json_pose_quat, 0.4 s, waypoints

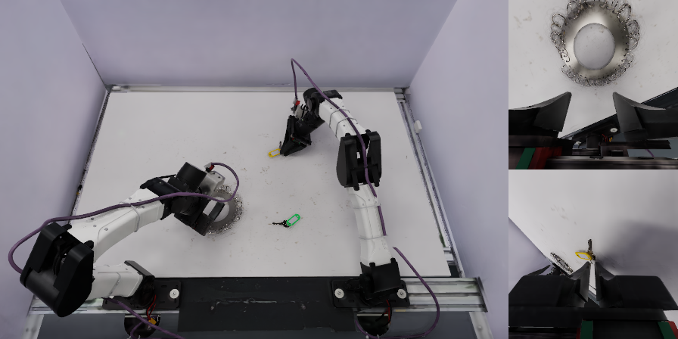R 467 -101 16, -1 57 -82, -5 -82 -57, 7. L 197 174 61, 29 -20 -93, -57 -82 0, 85. Camera -172 9 946, 52 0 -86, -1 -100 0
{"right": {"position": [0.467, -0.101, 0.016], "rotation": [0.299, -0.954, 0.024, 0.015], "gripper": 0.007}, "left": {"position": [0.197, 0.174, 0.061], "rotation": [0.054, 0.938, -0.295, 0.172], "gripper": 0.085}}

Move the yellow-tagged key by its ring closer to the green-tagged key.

{"right": {"position": [0.470, -0.102, 0.020], "rotation": [0.305, -0.952, 0.015, 0.003], "gripper": 0.000}}
